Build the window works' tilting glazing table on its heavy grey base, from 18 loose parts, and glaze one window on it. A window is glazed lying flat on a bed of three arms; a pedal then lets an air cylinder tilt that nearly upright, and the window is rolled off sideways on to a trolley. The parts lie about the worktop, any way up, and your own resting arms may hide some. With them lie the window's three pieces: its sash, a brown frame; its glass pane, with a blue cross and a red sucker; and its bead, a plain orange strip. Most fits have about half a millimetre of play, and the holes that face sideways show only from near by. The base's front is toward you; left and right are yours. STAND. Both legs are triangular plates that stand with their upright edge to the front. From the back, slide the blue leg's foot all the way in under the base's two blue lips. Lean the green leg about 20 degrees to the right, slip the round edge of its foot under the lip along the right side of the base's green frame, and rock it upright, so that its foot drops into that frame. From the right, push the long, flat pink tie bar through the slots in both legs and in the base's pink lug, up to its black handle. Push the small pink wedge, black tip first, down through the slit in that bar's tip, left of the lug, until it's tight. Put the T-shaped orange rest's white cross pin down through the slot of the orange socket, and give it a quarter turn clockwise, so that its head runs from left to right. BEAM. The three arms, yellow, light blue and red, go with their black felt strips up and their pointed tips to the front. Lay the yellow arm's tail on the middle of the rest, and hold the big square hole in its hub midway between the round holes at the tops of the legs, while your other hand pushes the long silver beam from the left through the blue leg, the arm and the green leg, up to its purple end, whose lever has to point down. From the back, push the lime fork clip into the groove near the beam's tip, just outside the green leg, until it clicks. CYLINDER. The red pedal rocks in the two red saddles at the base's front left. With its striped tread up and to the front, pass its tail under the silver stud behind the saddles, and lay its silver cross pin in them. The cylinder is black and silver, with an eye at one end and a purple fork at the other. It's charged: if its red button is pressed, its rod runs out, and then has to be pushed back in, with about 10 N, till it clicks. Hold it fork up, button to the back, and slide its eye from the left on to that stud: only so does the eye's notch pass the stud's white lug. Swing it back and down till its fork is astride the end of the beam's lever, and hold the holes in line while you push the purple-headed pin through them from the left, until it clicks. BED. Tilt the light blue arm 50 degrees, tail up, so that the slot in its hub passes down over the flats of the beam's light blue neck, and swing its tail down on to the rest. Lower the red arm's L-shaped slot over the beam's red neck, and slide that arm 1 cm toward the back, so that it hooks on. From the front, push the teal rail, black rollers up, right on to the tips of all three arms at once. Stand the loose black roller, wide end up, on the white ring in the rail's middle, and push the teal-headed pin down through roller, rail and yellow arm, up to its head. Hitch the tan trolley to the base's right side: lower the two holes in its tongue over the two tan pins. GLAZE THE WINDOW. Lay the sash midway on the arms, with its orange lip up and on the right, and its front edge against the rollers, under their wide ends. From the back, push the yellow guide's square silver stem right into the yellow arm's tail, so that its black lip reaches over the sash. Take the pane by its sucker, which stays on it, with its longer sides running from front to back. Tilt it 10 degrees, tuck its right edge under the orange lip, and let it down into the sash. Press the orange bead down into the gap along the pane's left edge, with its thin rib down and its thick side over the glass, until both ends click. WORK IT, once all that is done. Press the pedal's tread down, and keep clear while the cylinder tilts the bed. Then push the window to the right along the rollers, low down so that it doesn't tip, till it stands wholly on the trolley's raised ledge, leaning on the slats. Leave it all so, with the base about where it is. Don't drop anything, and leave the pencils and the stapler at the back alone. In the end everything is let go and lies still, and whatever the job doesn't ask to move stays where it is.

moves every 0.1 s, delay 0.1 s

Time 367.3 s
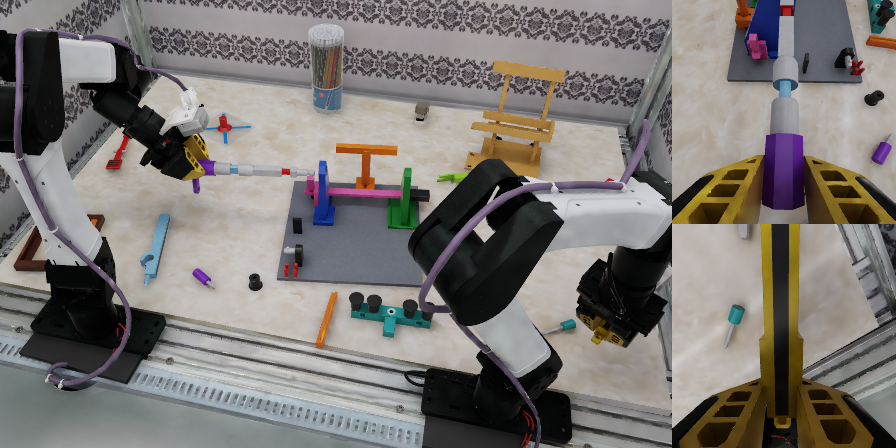C543 R586663374509599508569499428018 L435656453570571494493499400026

R501464523498497500490 L500500504
R502465527499498499490 L500500503
R501467528499498499490 L500500502
R499470528498498499490
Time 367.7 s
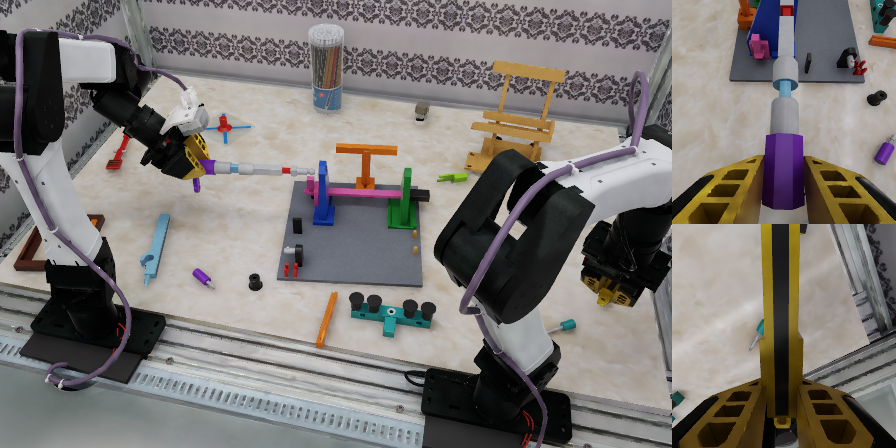C543 R587653384509599509576499435018 L435656454570571495493500400026

R496472530499498498490
R494474531499498498490
R493475532499498498490
R491477532500498498490
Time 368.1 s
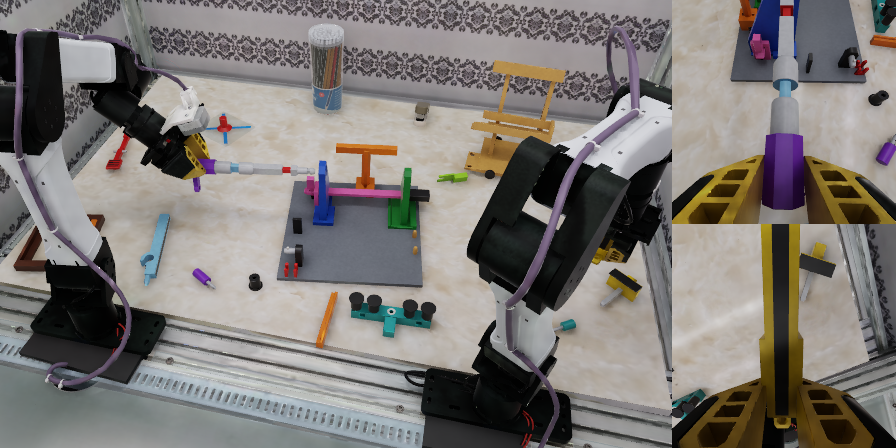C543 R585646397509599510581498442018 L435656454570571495494500400026

R488479533500497498490
R486480532500497497490
R484481533500497497490
R483483532501497497490
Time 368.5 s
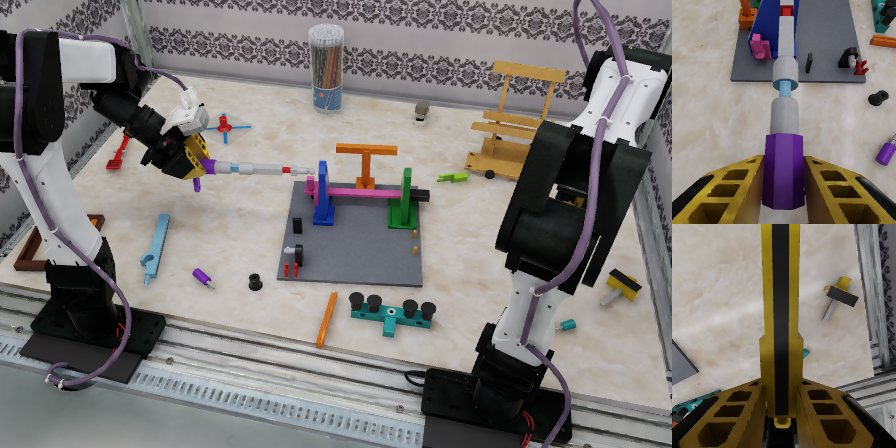C543 R579641410510599512586498450018 L435656454570571495494500400026

R482484531501497497490
R479485530501497497490
R477486529502497497490
R476487529502497497490
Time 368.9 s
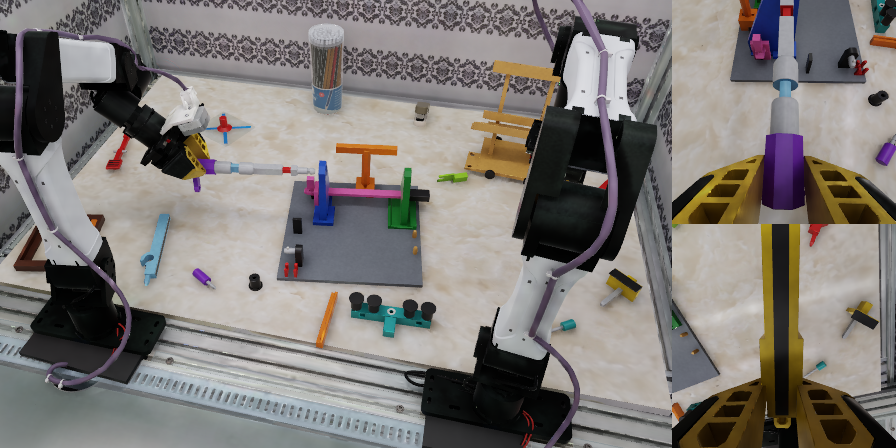C543 R572639420509599514590497457018 L435656454570571495494500400026

R474489527502498498490
R473490526502498498490
R472491525502498498490
R470491523503498497490
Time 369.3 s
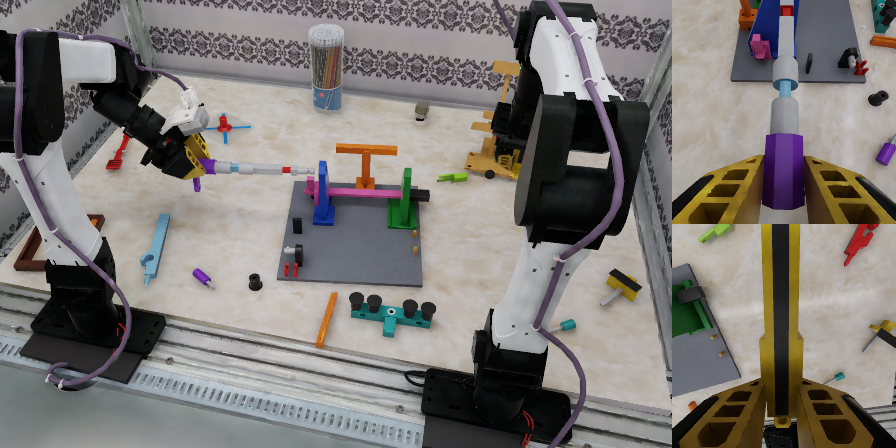C543 R559637430508598516594498465018 L435656454570571495494500400026

R469492523503498497490
R469493521503498497490
R468494521504498498490
R468495520504498498490
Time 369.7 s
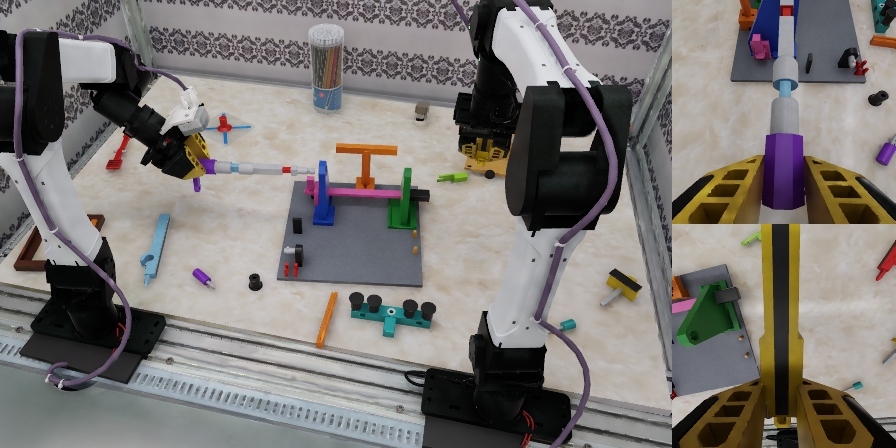C543 R548637436507598517596498472018 L435656454570571495494500400026

R466495520505498498490
R465496519505498498490
R464497518506498499490
R464498518507498499490
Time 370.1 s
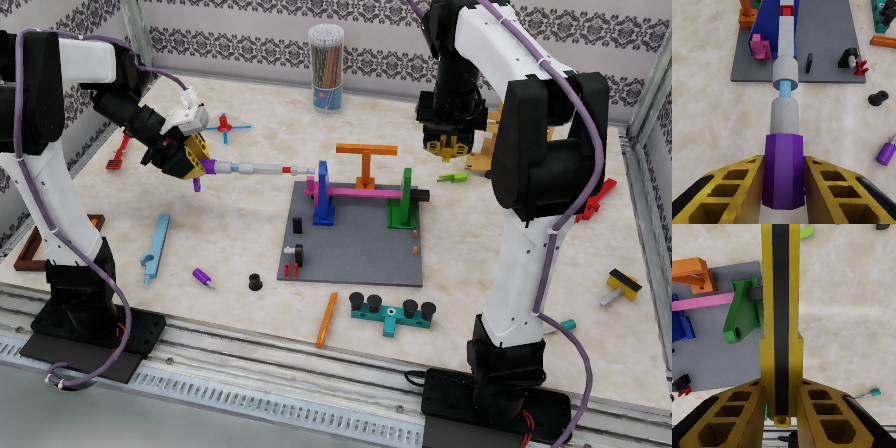C543 R533639440506598517598498481018 L435656454570571495494500400026

R463499519508498499490
R461500520509498500490
R461501520509498500490
R462503518509498501490
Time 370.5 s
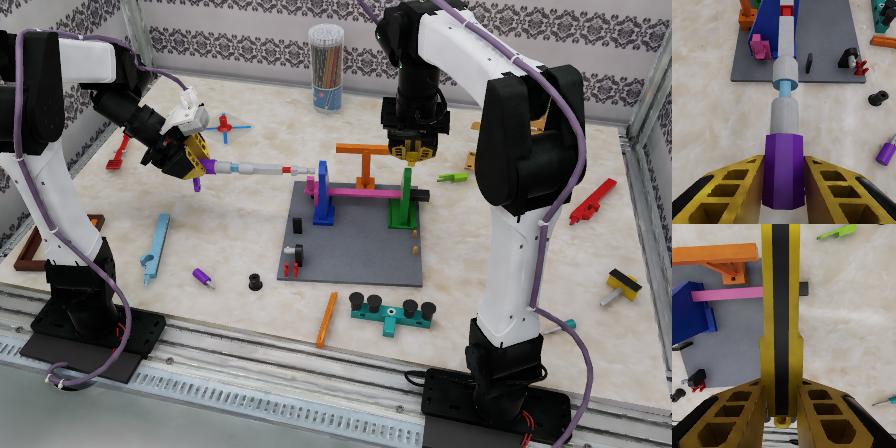C543 R520642441504598518599498488018 L435656454570571495494500400026

R462505517509498501490
R472502516509500501490
R476506513508500501490
R481508512508501500490
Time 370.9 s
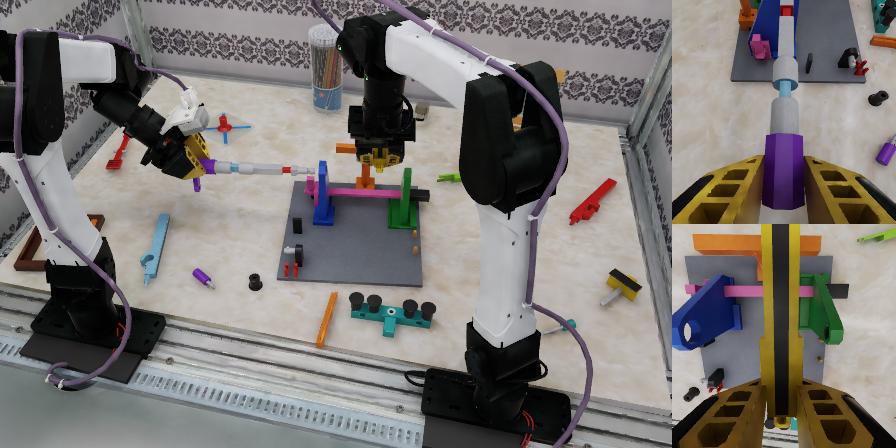C543 R509645442502598521600500493018 L435656454570571495494500400026

R486509510506501500490
R491514507505502499490
R496515507504502499490
R498513506504502499490
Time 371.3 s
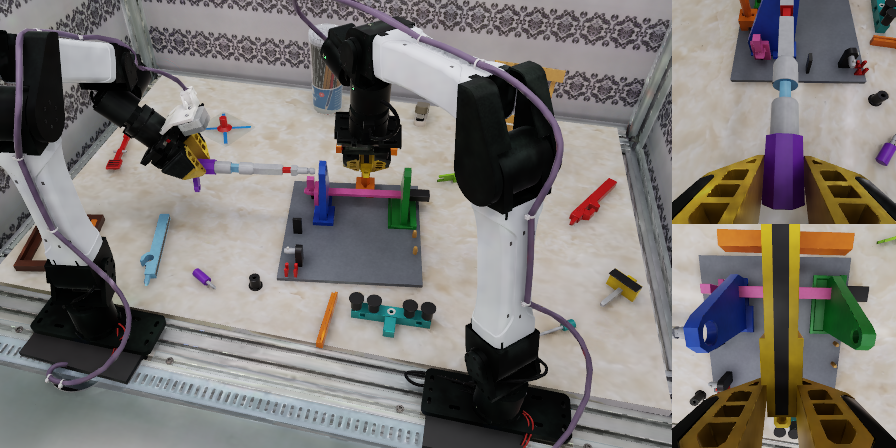C543 R505649441501598522600500495018 L435656454570571495494500400026

R498509508505502499490
R498508509505502500490
R500508508505502500490
R501505508505502499490
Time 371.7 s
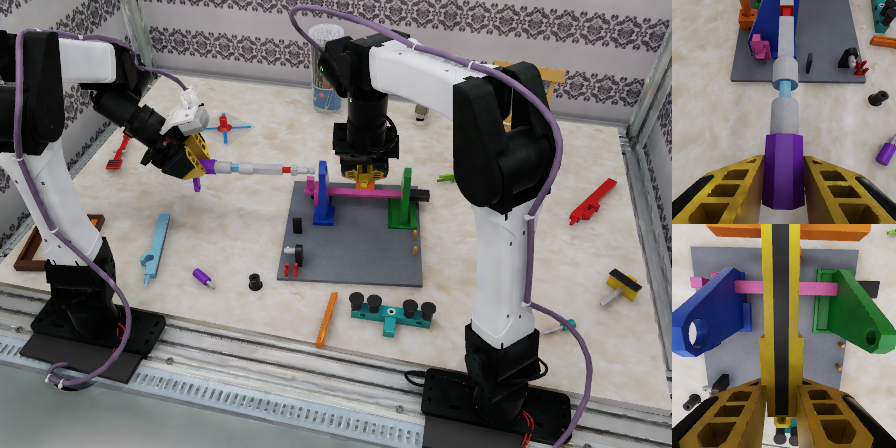C543 R504652441501598522600500495018 L435656454570571495494500400026

R501504508505502499490
R500504509505502500490
R500504508505502499490
R501502508504502499490
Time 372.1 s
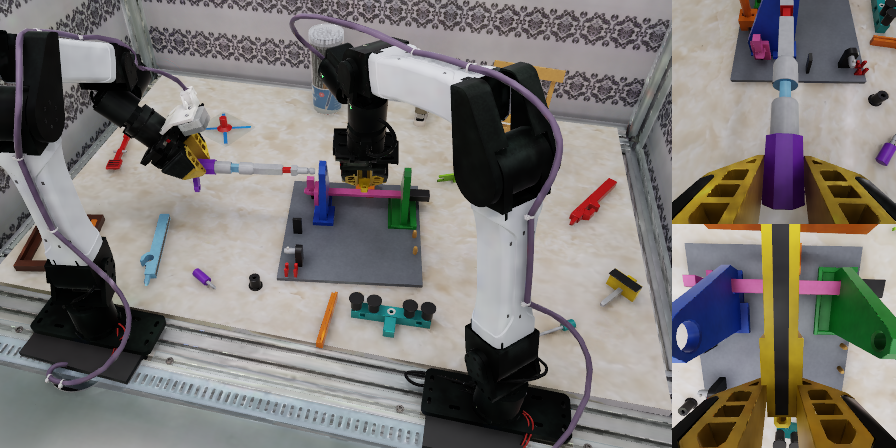C543 R504655441501598522600500495018 L435656454570571495494500400026

R500499508505502499490
R501499508505502499490
R501499508504502499490
R501499507504502499490
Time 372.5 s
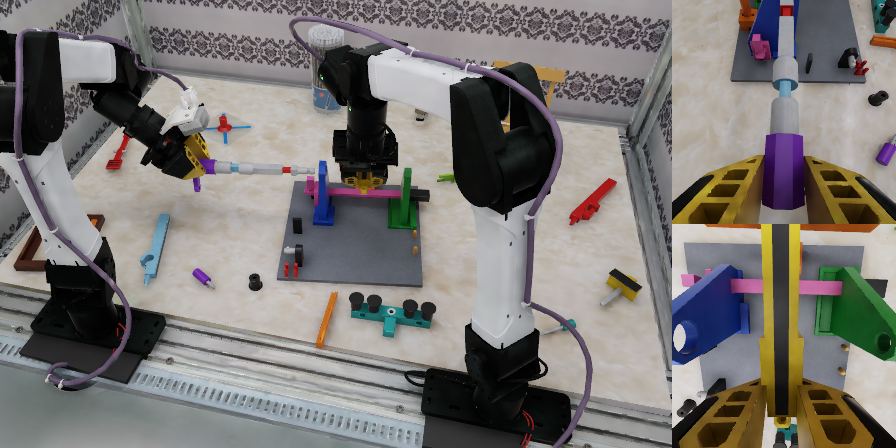C543 R504655441501597523600500495018 L435656454570571495494500400026

R501499506504502500490
R500499505503502500490
R501499503
R500498502
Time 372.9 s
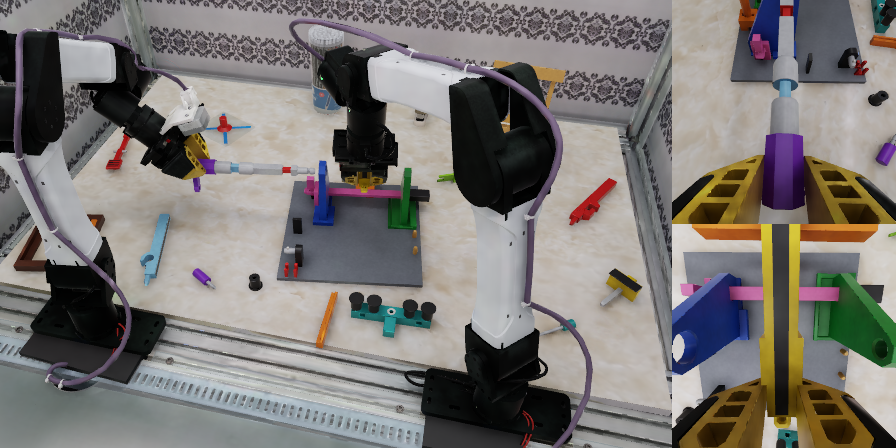C543 R505655443502597525600499493018 L435656454570571495494500400026

R500498501
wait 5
R500501500 L504500500501500500490
R501504500499501500490 L508501500502500500490
R501504500 L515500501
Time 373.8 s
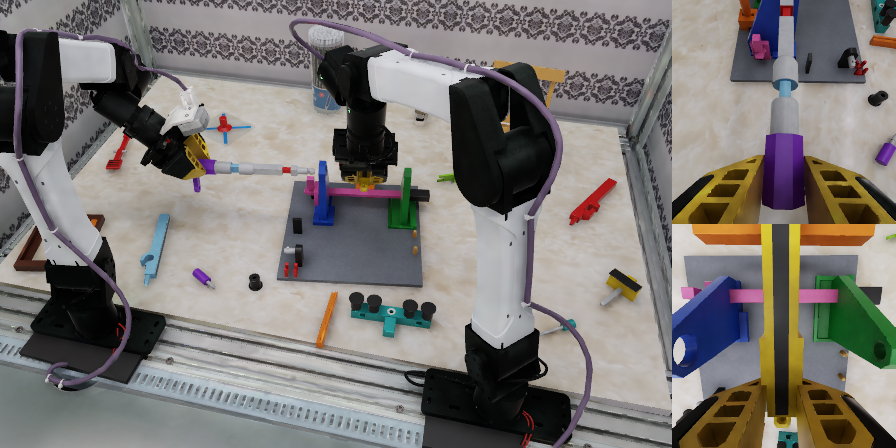C543 R504655443502597526600499493018 L436656453570571495493500400026

R501504500 L522500505503499500490
R501504500 L525500506503498500490
R501504500 L525500505502498500490
R501504500 L517500505502497500490
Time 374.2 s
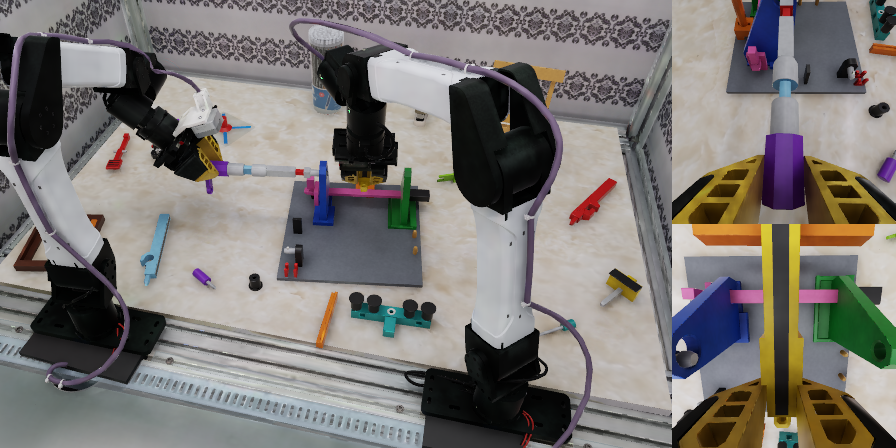C543 R504655443502597526600499492018 L443656452571570495493500400026

R501504500 L515500505502498501490
R501504500 L513500505502498501490
R501504500 L513500506503499501490
R500504500 L513500505503500501490
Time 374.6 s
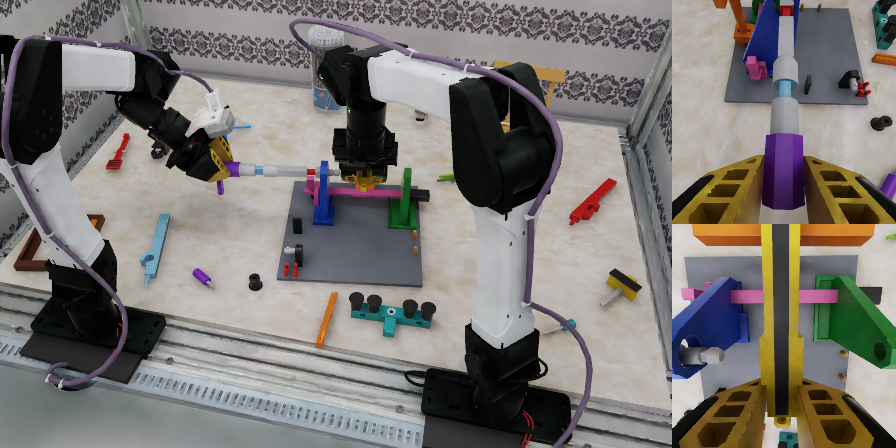C543 R504655443502597526600500492018 L447656452571571495494499400026

R500504499 L512500504503500500490
R500503499 L511500504503500500490
L511500504503500500490
L512500503503500500490
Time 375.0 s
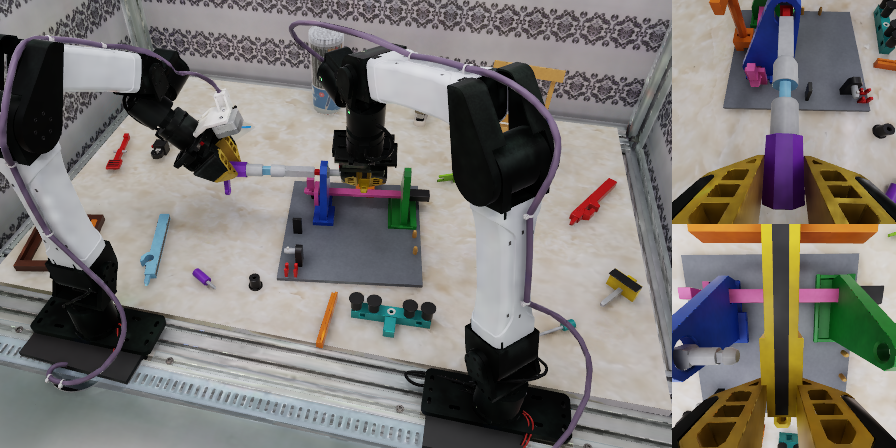C543 R504656443503597525600499492018 L450656452571571495494499400026

L509500504503500500490
L506500504503500500490
L503499505504500501490
L503499505503500501490
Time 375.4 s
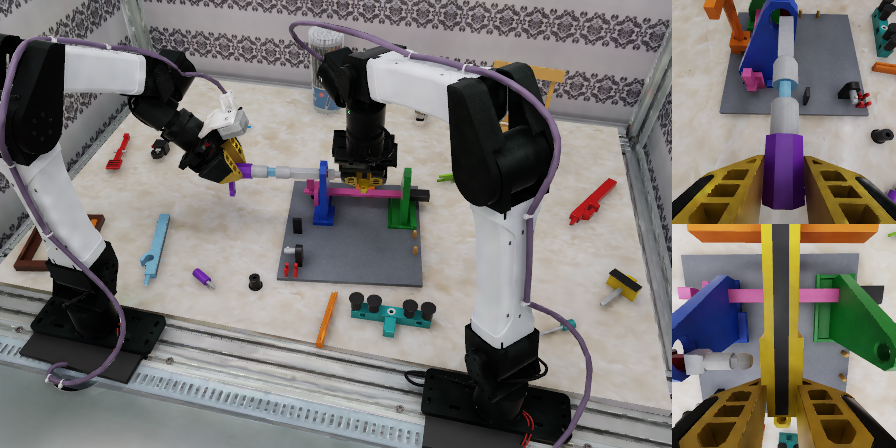C543 R505656443503597525600499492018 L451656451571571494493499400026

L503499505504500501490
L502500506503500501490
L501500506503500501490
L501500505
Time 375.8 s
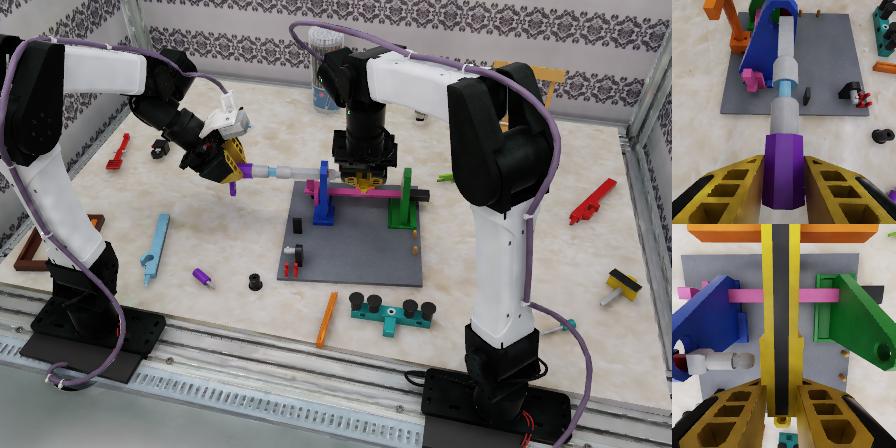C543 R505656443503597525600499492018 L452656451570571495493500400026

L501499504
L501499503
L501499503
L501499502
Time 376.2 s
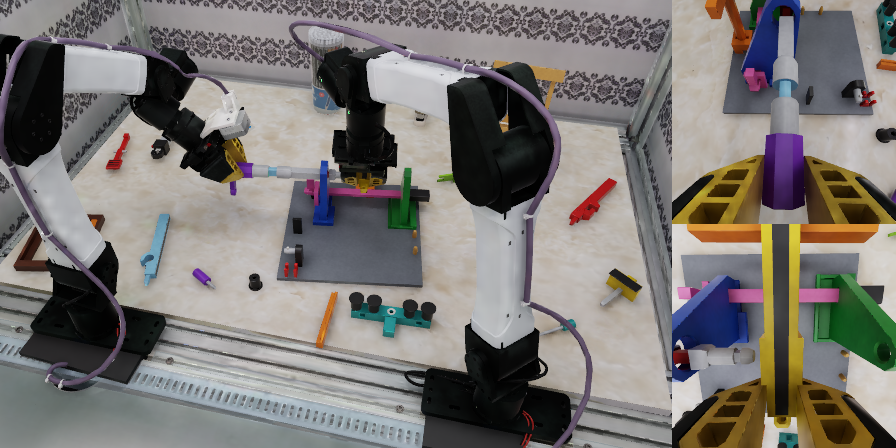C543 R505656443503597525600499492018 L452656452570572496493501400026

L501499502
L501499502
L501499502
L501499502
L501499502
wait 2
L499502498
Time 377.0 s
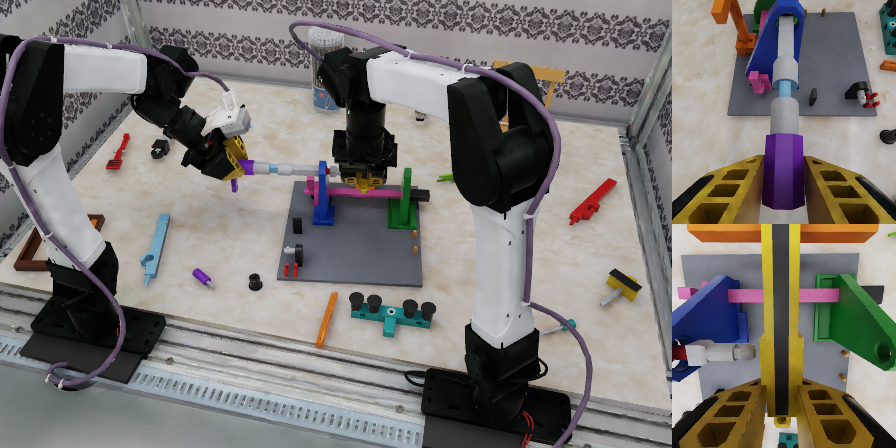C543 R504656443503597525600499492018 L452655453570571497493503400026

L499502498
R498500500500499501490 L507502498
R496499500500498502490 L515501497499500499490
R496499500 L514501498
R497499500 L514501500
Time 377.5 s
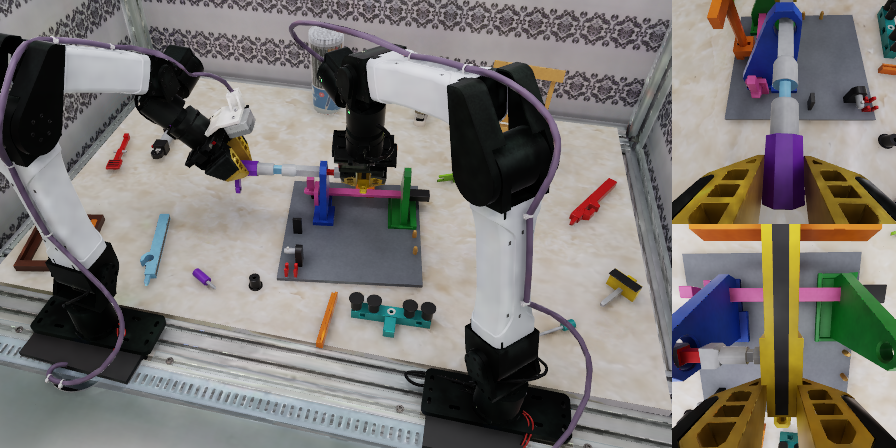C543 R504656443502597525600500492018 L455655452570571497493502400026

R497499500 L513501500
R498499500 L514501500
R498499501 L512501501
L511500501
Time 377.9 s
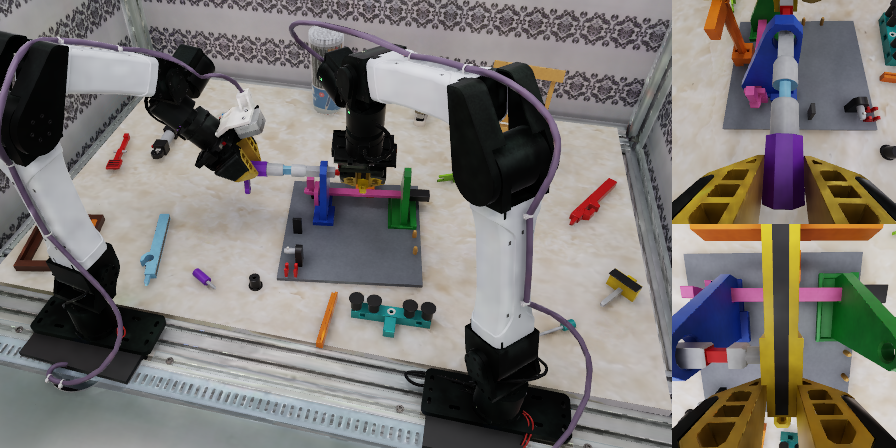C543 R504656443502597525600500492018 L459655452570571496493501400026

R498499501 L511500501
L511499501
L511500501
L508500502
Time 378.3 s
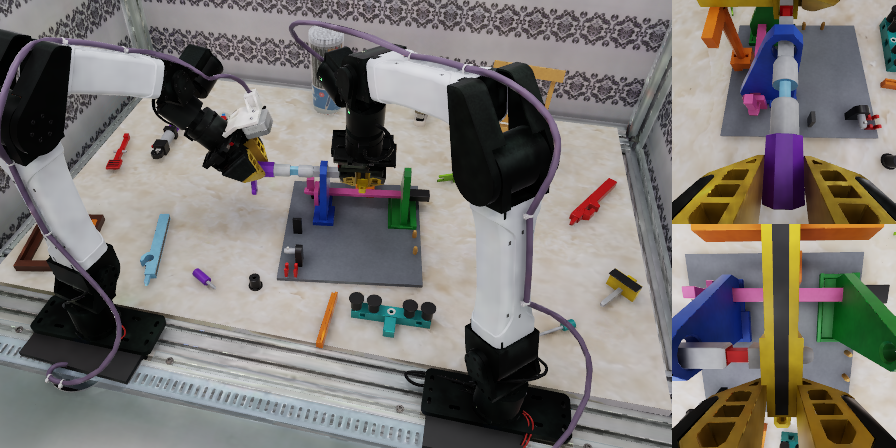C543 R504656443501597525600501492018 L462655451570571496494501400026

L506500501
L503500502
L502500502
L502500502
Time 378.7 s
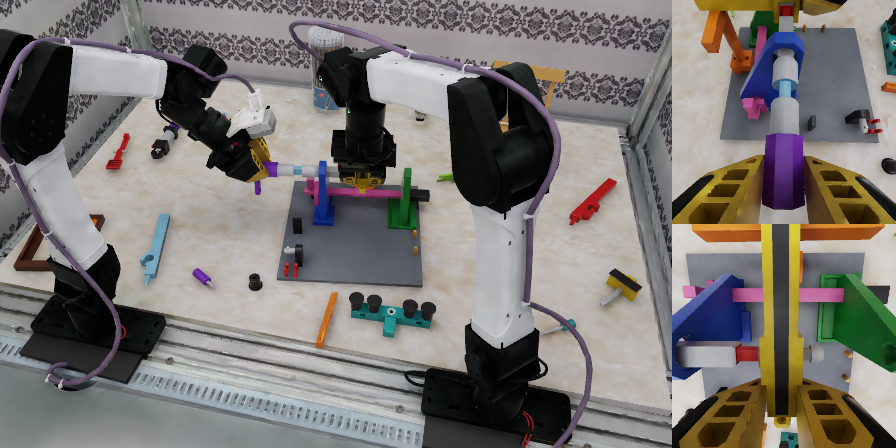C543 R504656443501597525600501493018 L463655451570571496494501400026

L502500502
L502500502
hold
hold
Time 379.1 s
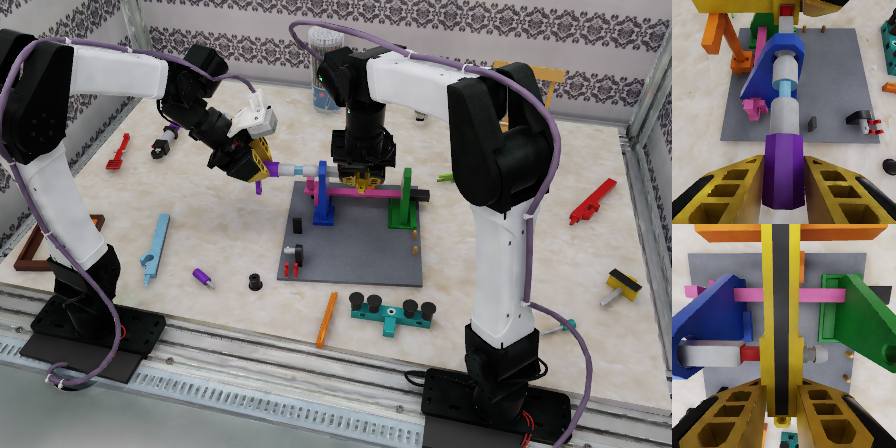C543 R503656443501597525600501493018 L463655451570571496494501400026

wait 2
R502499500 L503499501
R502499501 L506499500
R503499501 L507499500
R502499500 L508500500
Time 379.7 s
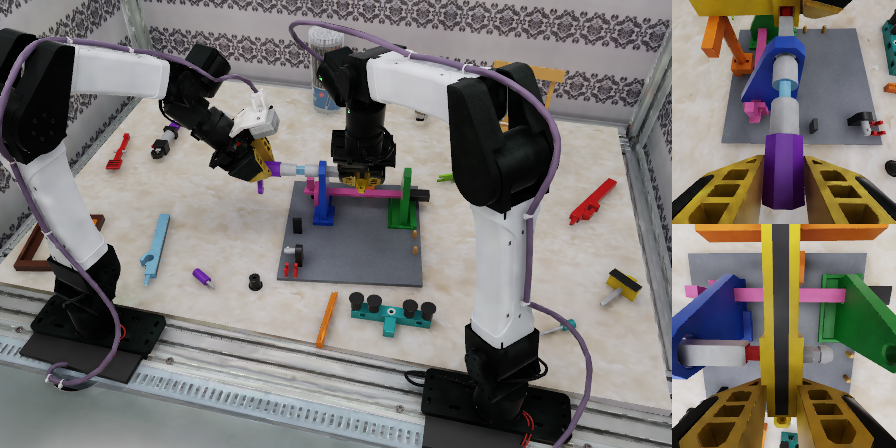C543 R503656443501597525600501494018 L464655452570571497493502400026

L509500499
L508500499
L505500499
L503500500
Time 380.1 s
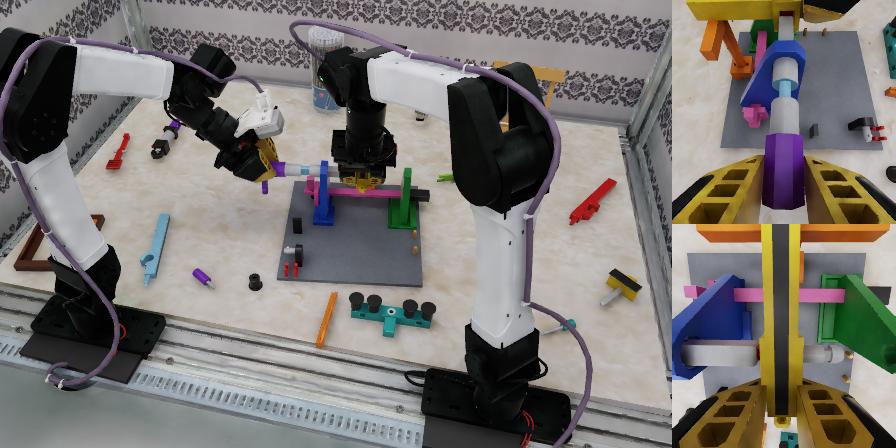C543 R504656443501597525600501494018 L466655451570571496493502400026

L503500500
L503500500
L503500500
hold
hold
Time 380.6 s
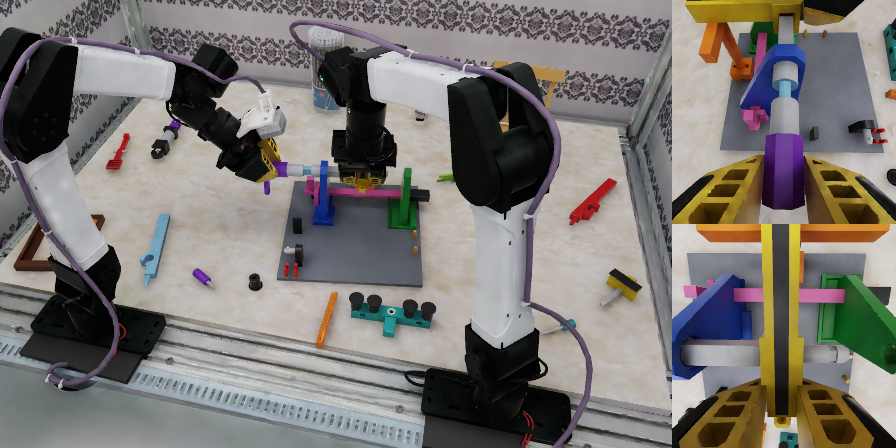C543 R504656443501597525600501494018 L467656451570571497493502400026

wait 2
L503499500
R500500500 L507499500
L508499500
L509499500
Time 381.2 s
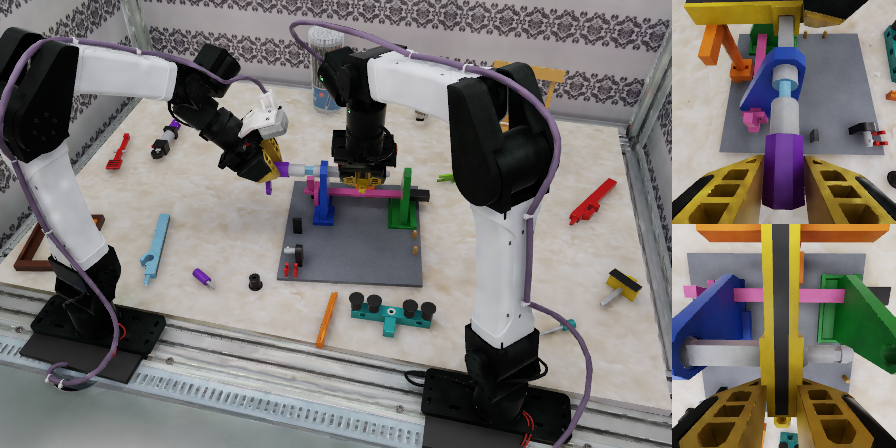C543 R504656443501597525600500494018 L468656451570571496494501400026

L509499499
L509499500
L509499500
L509499500
